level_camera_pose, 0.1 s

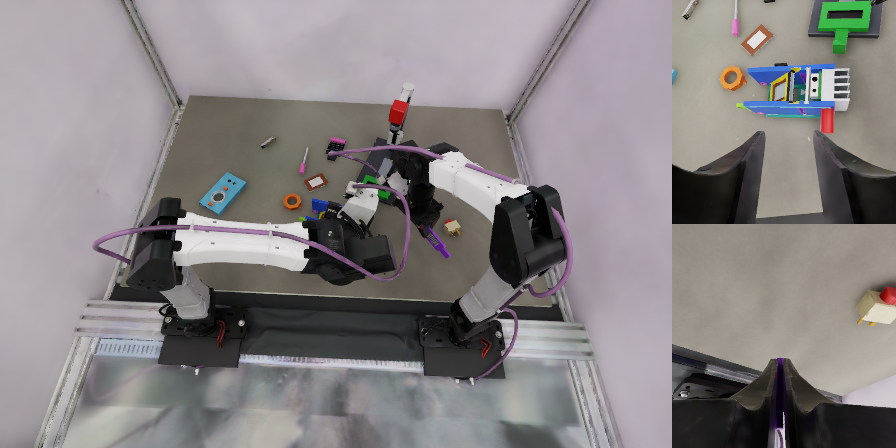R 234 777 416, 10 100 2, 78 -9 61, 5. L 19 673 374, 7 44 90, 96 22 -18, 41. Camera 869, 1 87 49, 100 -2 0
R558694354510600502578491561005 L505668343507544590596522482041

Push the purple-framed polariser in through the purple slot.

R549689356505600504589494545000 L505668343507544590596522482040
